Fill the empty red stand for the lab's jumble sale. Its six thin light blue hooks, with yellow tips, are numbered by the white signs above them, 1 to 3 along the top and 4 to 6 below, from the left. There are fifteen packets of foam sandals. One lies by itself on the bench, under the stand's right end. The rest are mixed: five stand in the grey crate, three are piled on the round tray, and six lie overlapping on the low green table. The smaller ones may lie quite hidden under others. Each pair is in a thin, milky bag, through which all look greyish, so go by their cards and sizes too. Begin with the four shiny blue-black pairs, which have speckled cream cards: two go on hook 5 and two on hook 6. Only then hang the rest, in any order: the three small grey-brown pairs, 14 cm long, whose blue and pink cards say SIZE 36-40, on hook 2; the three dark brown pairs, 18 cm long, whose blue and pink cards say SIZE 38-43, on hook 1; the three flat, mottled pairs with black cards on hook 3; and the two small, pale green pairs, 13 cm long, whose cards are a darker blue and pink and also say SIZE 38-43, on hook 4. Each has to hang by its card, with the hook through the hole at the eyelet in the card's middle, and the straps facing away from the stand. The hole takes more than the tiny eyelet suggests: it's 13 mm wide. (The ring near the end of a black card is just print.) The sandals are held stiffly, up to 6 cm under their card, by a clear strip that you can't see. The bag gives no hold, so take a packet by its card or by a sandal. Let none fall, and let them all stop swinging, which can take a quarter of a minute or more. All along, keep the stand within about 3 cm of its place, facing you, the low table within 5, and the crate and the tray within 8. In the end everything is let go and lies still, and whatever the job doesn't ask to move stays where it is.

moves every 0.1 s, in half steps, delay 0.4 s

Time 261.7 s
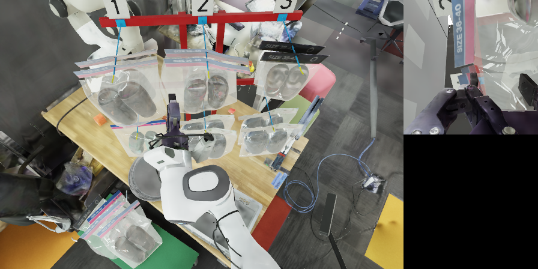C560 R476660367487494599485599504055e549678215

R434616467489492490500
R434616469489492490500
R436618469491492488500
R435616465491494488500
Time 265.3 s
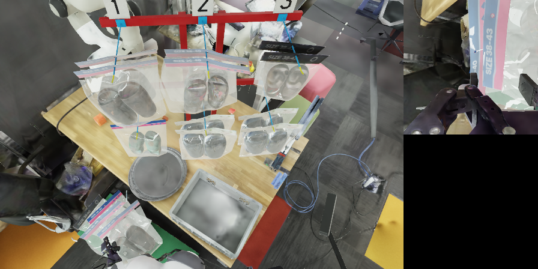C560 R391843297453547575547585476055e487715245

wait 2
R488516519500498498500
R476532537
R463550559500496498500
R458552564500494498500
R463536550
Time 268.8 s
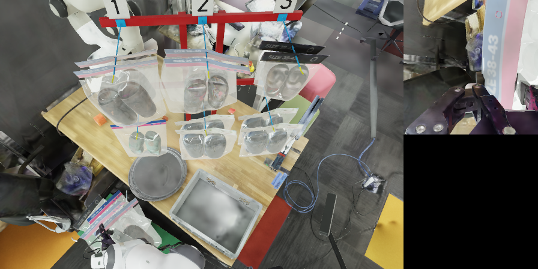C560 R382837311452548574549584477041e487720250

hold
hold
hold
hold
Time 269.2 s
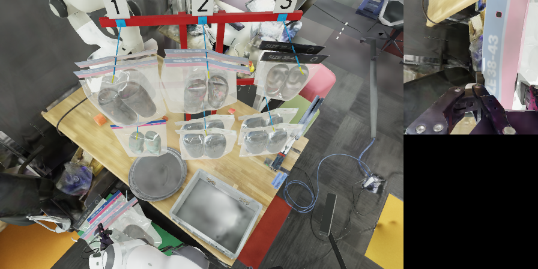C560 R383833311452548574549584477041e489715248

hold
hold
hold
hold
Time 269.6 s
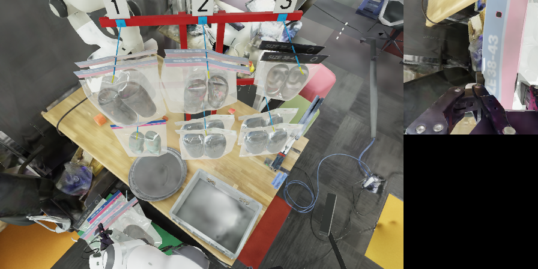C560 R383833311452548574549584477041e490714248

R502478508502502500490
R504454516504504499490
R509416527506508499490
R514396532506510499490
R518378539508512498490
R520370540508512498490
R524366539506512499490
R524364537506510499490
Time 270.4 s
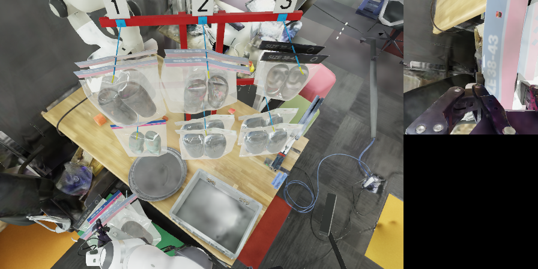C560 R384818316456545578548585478041e494709246

R525366535506510499490
R527368534506510500490
R530368530504510501490
R533364531505510503490
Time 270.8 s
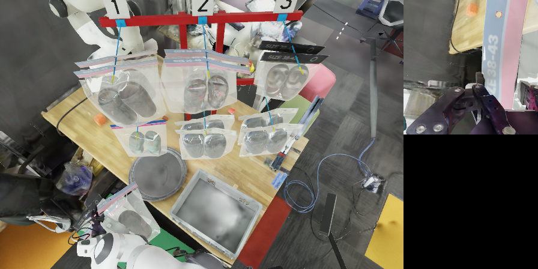C560 R387794324463541583547586479041e501700242

R532366529503508503490
R532366527503506503490
R533366525503506503490
R537364524503506505490
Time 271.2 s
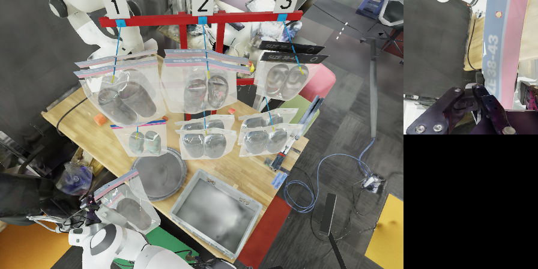C560 R393761333469536588544587480041e511690236

R536368522503504505490
R539368523503502505490
R540366521504502507490
R542366518504502507490
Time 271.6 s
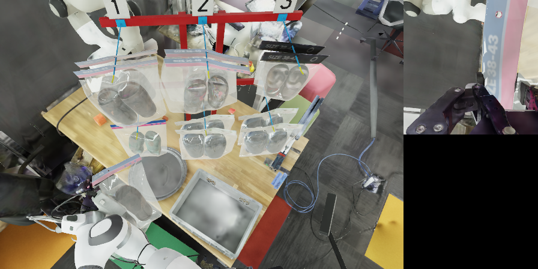C560 R400733338473532591540590480041e520685231

R543368516504500507490
R544368518504498507490
R548366517506498507490
R548368517506498507490
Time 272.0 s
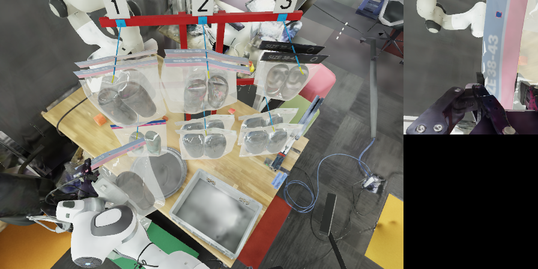C560 R408704343473528592535592483041e527682226

R546370519506496509490
R547370523508496508490
R540392535508496506490
R527414543507496504490
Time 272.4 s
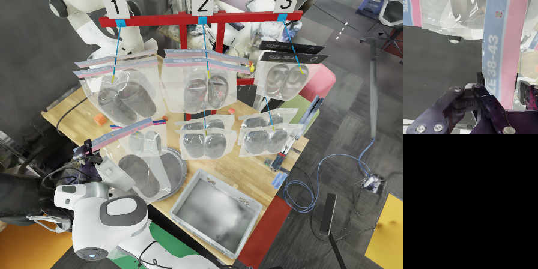C560 R418676347471522593531594487041e532680223

R506458548
R496486549
R492500525
R498494507
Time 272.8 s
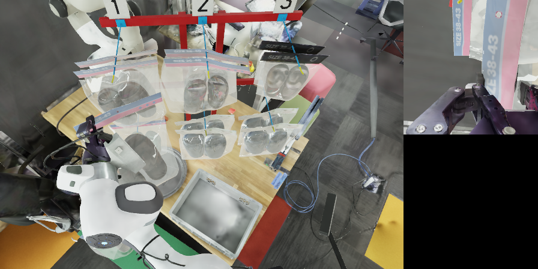C560 R427653353468516594527596493041e533680225

R503492497
hold
hold
hold
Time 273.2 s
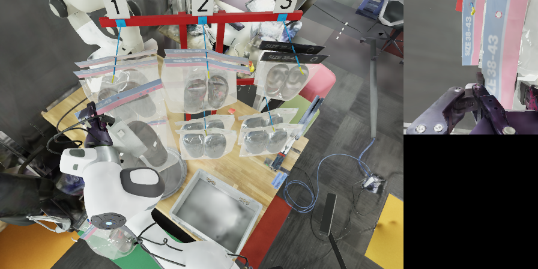C560 R426652359468515593526596494041e530681229

hold
R491490504
R480480511502500501490
R471474526504500501490
R470476536506500500490
R480484536
R491490531
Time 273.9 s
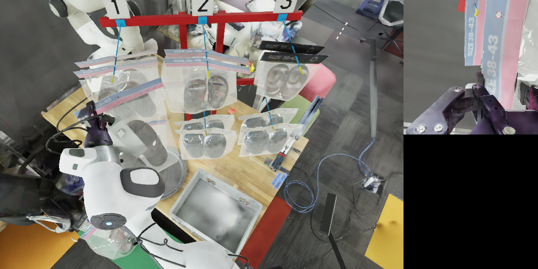C560 R425649360467514593526596494041e529682231

R500496516
R499496504
hold
hold
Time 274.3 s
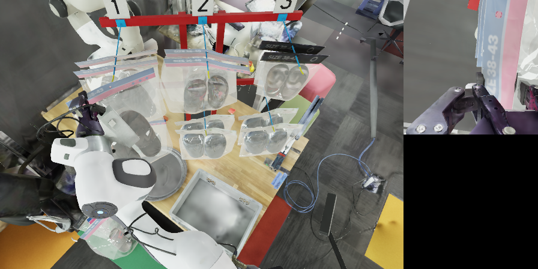C560 R421647366467512594526597497041e524685236

hold
hold
R499500513
R498500525
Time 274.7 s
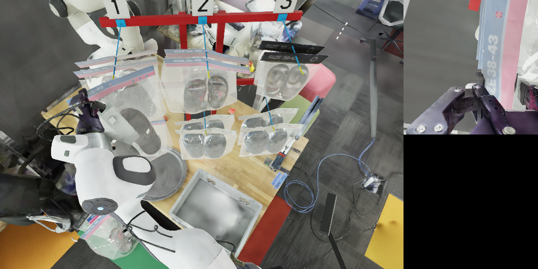C560 R421646367467512594526597497041e523686238

R496502534
R496502532
R497504528
R497506528
R495504528
R494502526
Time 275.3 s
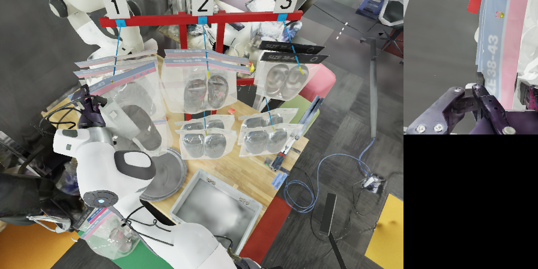C560 R420647372468512594526597497041e521688242

R498498515
R499498504
hold
hold
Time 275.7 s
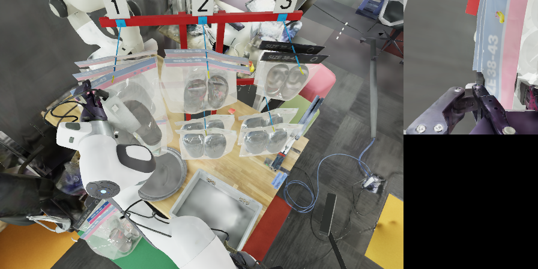C560 R420648378468512594526597497041e518691246

hold
hold
R500500500500500500515
R500500500500500500515
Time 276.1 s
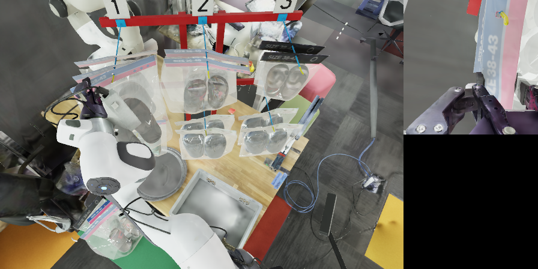C560 R420648378467512594526597497041e518692247

R500500500500500500515
R500502500500500502508
hold
hold
hold
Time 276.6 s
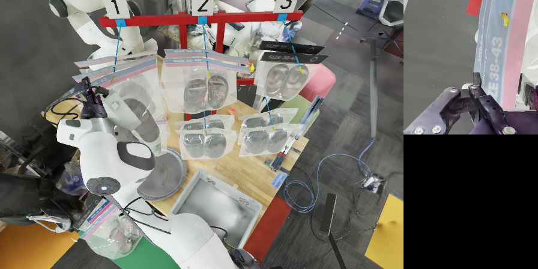C560 R420648378467512594526597497056e518692247

hold
hold
hold
hold
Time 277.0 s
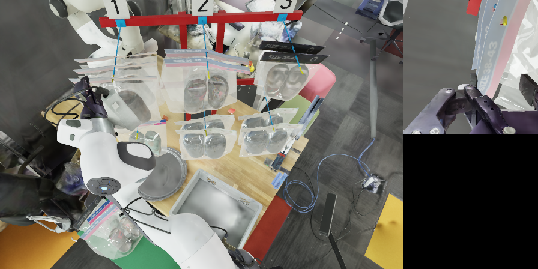C560 R420648378467511594525597497056e518692247

R501500479
R502500460
R508496424
R513494406
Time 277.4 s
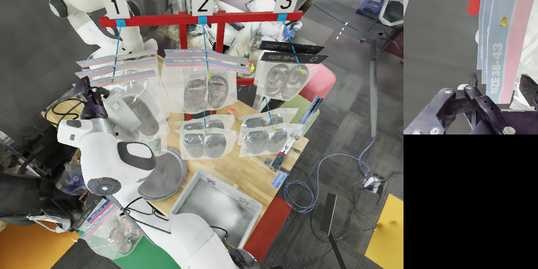C560 R420648378467511594525597497056e519691245

R496534396495502497500
R477574399491500496500
R452614423486498495500
R451620446486498493500
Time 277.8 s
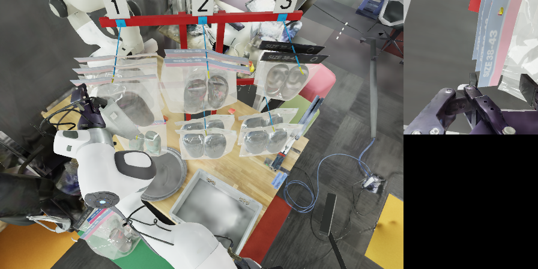C560 R421646365467511594525597498056e523686237

R451622463486500493500
R447622462486498493500
R448622466488498493500
R449626469488498493500
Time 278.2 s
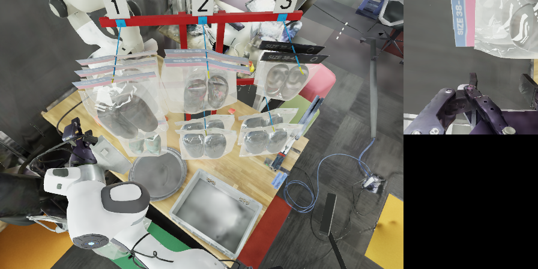C560 R413666348467520592529595490056e529681227

R451628469488498493500
R452626467488496493500
R454622466490496492500
R457626468490496492500
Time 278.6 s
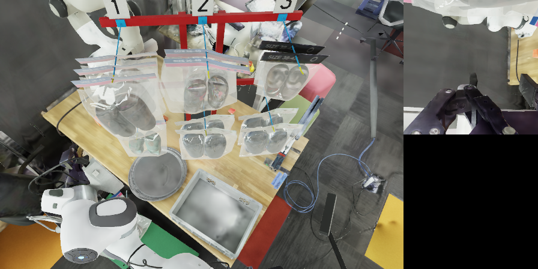C560 R403693341466531589534592481056e526682227

R456628466490496492500
R459626467490496492500
R460624465490496492500
R460626463490496492500
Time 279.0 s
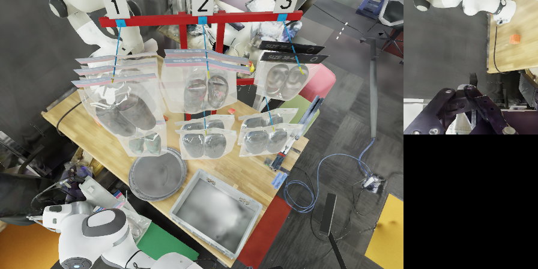C560 R393720333466540585540588474056e521684229

R464628462490494492500
R466628461490494494500
R467626461488494495500
R467626459488494495500
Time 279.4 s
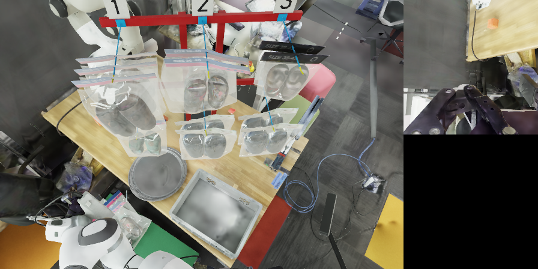C560 R385748325466549580546583469056e513688233

R469626458490494494500
R469628458490492494500
R471626458490492494500
R471620460491492496500
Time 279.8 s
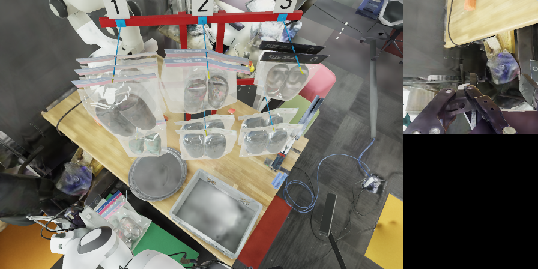C560 R379776316465558574552577464056e505695237

R476612461491494498500
R478612460491494498500
R479610464491494496500
R476612463491492496500
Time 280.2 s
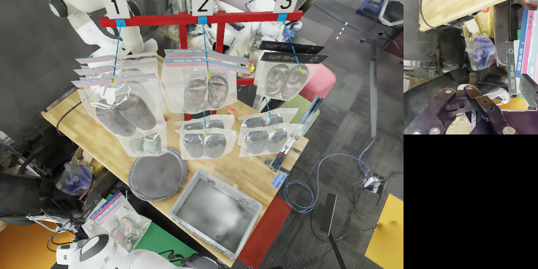C560 R374803307464564567557572462056e496704241

R474612471491492498500
R474614478492494500500
R472582505e463568509
R469548526e473558507
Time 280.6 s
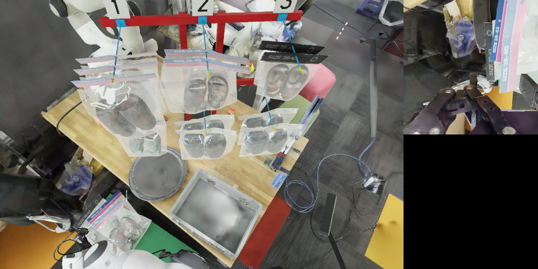C560 R371827298463570561562567459056e488715244

R477508524
R491502506
hold
hold
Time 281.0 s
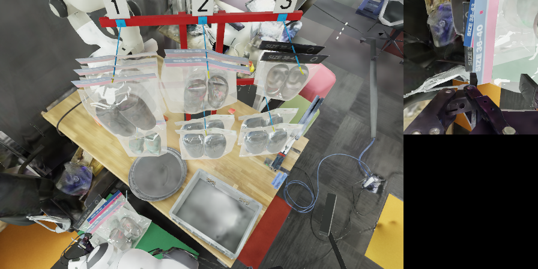C560 R367845298462572557563566459056e481726247

hold
hold
hold
R490520519499504496500
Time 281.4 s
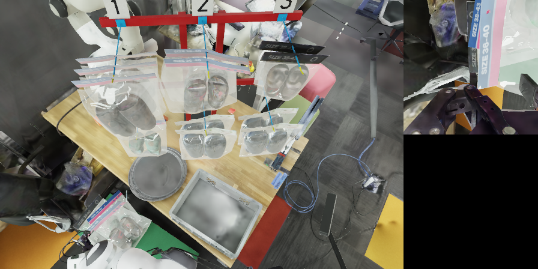C560 R366845298462572557563566459056e480729247

R478538536499506494500
R465560550497506495500
R462568553497504497500
R469552543
R477536531
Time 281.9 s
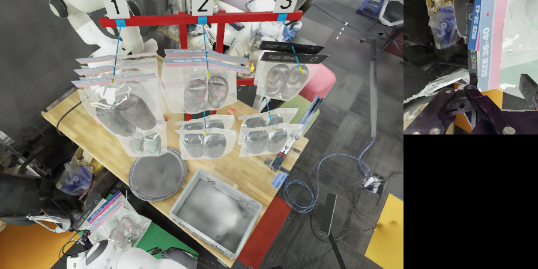C560 R365848302465574558563564457056e479734248

R484520518
R486516518
R492512508
R495504503
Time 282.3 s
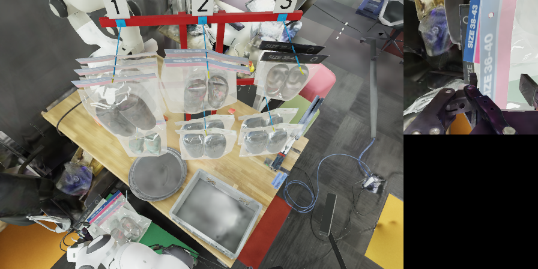C560 R359860310467575558564562455056e477750252

hold
hold
hold
R500500500500500500460
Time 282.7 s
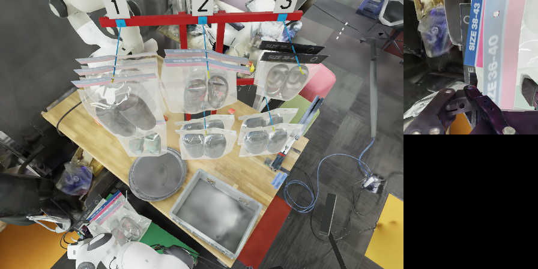C560 R358862312467575558564563455056e476756252

R500500500500500500460
R500500500500500500460
R500500500500500500460
R500500500500500500460
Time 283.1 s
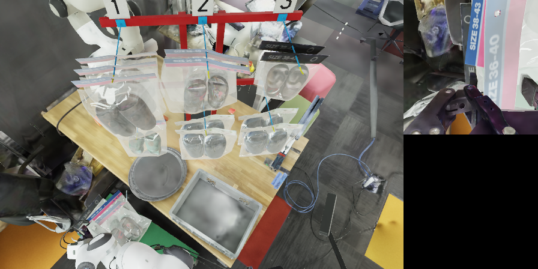C560 R358862312467575558564563455053e476756252

R500500500500500500460
R500500500500500500460
hold
hold
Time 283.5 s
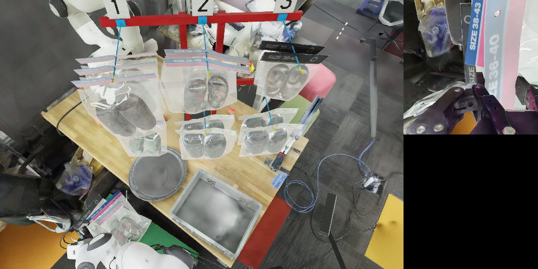C560 R358862312467575558564563455041e476756252

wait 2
R500482500
R500464500
R502436500
R504424499
R504426499
R504434499
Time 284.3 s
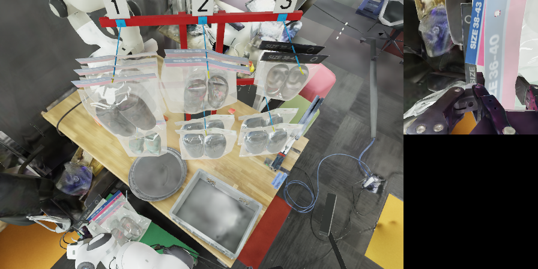C560 R357859312467575558563563455041e477753252

R504454499
R504466499
R504484499
R502496500
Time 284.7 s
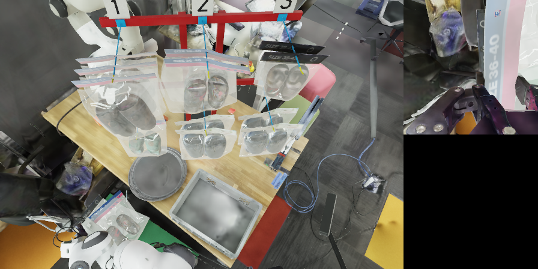C560 R357843313467575558563563455041e479742253

hold
hold
hold
hold
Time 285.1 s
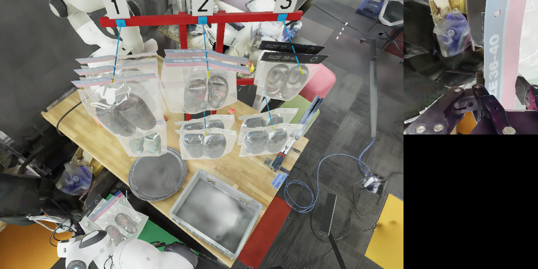C560 R358839312467575558564563455041e480738253

R509480510501504498490
R519460520503506497490
R534428531505510495490
R548416533507512494490
R558400541508516492490
R564390542509516494490
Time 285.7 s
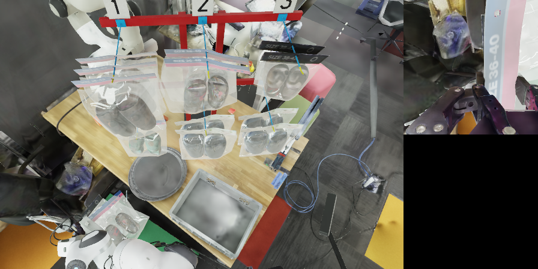C560 R359836315469574559563563454041e481735253

R568386541509516494490
R569388538507516496490
R571392536507516496490
R571390536508516498490
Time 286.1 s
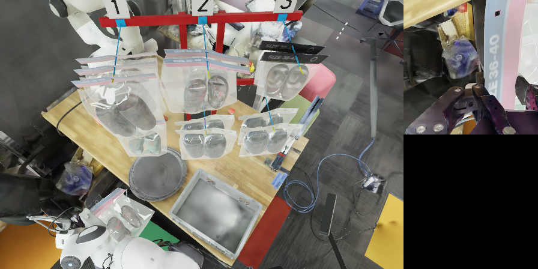C560 R370815324479572567561563451041e487721251

R575388535506516500490
R574388533506514500490
R574390531507514502490
R573390529507514504490
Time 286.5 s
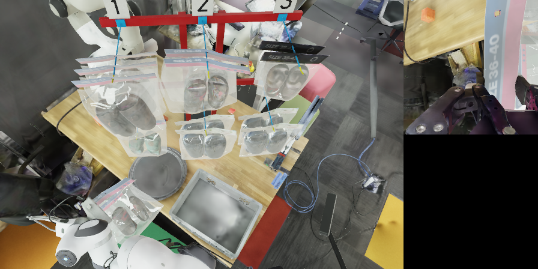C560 R384791332489568573556565448041e496707247

R575390529505514505490
R580390530505514505490
R579390528506512507490
R578392524506512509490
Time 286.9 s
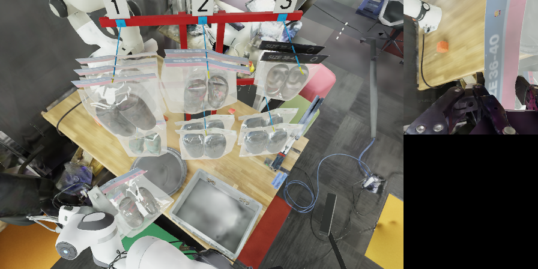C560 R398767339496564577548569446041e507696242

R580392521507512511490
R580392521507510511490
R580394521505510511490
R580392521505508513490
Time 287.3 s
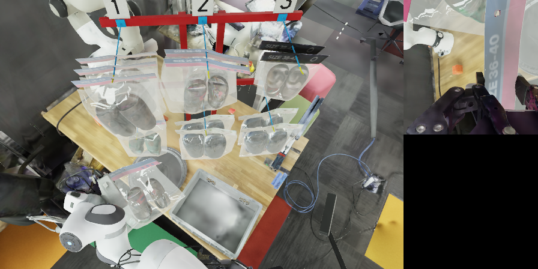C560 R415743346500560580539574445041e518687235

R579392519507508513490
R581394517508506515490
R582396516508506516490
R582394516508504516490
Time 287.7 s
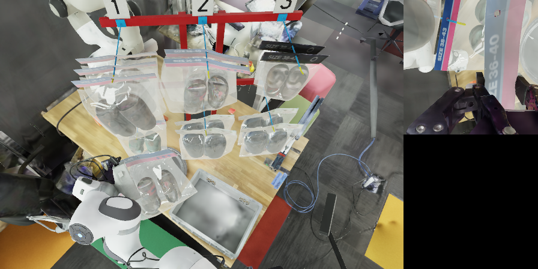C560 R431720350502556583528579446041e528682227

R584396514510504516490
R582394513511504518490
R584394514511502518490
R584394514513502517490
